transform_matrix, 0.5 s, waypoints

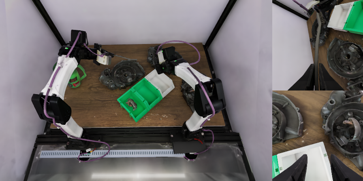R 421 -181 141, 57 21 -80, 37 -93 2, 37. L 399 99 308, 31 -80 -52, -63 23 -74, 6. Camera -141 -13 916, 46 -1 -89, -6 -100 -2
right matrix: 0.735 0.374 0.566 0.421 0.308 -0.927 0.214 -0.181 0.604 0.017 -0.797 0.141; gripper: 0.037
left matrix: -0.709 -0.633 0.312 0.399 -0.558 0.231 -0.797 0.099 0.432 -0.739 -0.517 0.308; gripper: 0.006

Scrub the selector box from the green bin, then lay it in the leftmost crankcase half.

right matrix: 0.688 0.454 0.567 0.288 0.365 -0.891 0.271 -0.077 0.628 0.020 -0.778 0.147
left matrix: -0.709 -0.633 0.311 0.399 -0.558 0.233 -0.797 0.099 0.432 -0.738 -0.518 0.308; gripper: 0.000
